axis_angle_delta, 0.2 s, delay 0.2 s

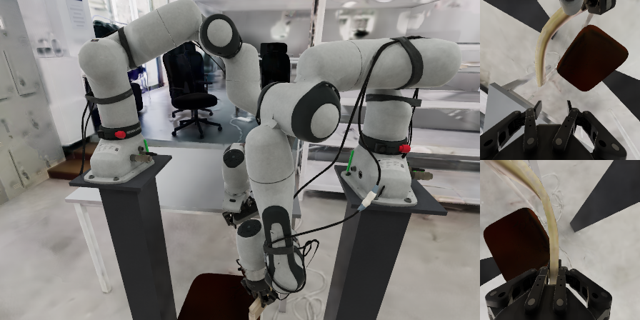R -141 -83 659, 12 -12 -99, -48 -87 5, 17. L 88 16 808, 30 -4 -95, -56 80 -20, 61. Camera -756 -96 1476, 90 13 -42, 14 -99 0

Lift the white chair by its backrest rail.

right position: -0.2 5.3 4.2; rotation: -0.98 -0.11 0.18 6.9; gripper: 0.0
left position: 0.0 0.0 0.0; gripper: 6.2
